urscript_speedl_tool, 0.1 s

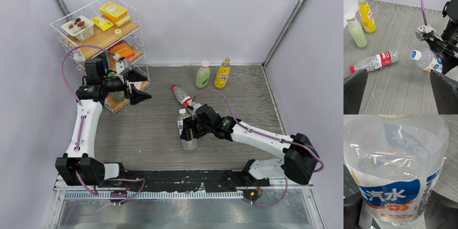R 63 831 366, -61 72 33, 77 42 49, 58. L -110 594 471, 96 14 25, 26 0 -97, 86. Camera 959, -1 87 50, 100 1 0

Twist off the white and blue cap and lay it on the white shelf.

speedl(in_tool([0.093, 0.012, -0.006, 0.61, 0.41, -0.61]), a=5) # right
rq_move(204) # right
speedl(in_tool([-0.010, 0.015, 0.076, -0.37, 0.01, 0.11]), a=5) # left
rq_move(1) # left
